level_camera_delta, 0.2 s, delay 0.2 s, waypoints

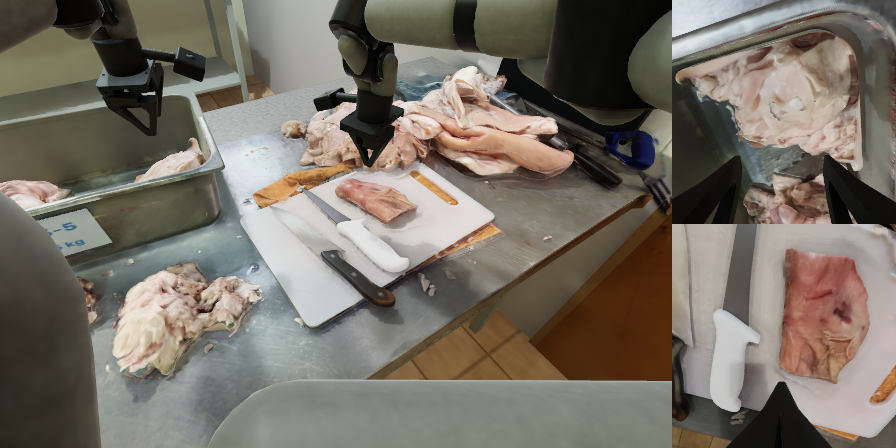R 64 359 497, 0 100 0, 59 0 81, 0. L -304 289 509, -3 99 10, 18 10 -98, 51. Base. Camera 502, 1 73 69, 100 -2 0

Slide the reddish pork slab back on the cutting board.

R500497501500501500500 L500501500500500500501 B500500500
